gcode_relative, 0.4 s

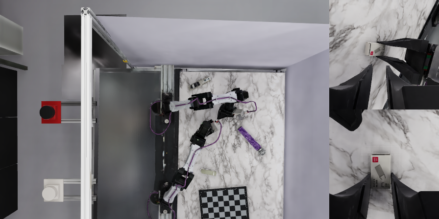R 291 189 22, 58 37 -72, 55 -84 1, 32. L 348 246 87, -9 -81 -57, -42 -49 76, 22. Camera 52 286 1995, -3 0 -100, 100 1 -3

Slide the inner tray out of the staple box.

T1 G91 G1 X-1.1 Y-1.5 Z25.1 A-0.1 B-0.2 C5.6 S26.3
T2 G91 G1 X-0.2 Y0.2 Z-0.3 A0.0 B0.0 C0.0 S22.3
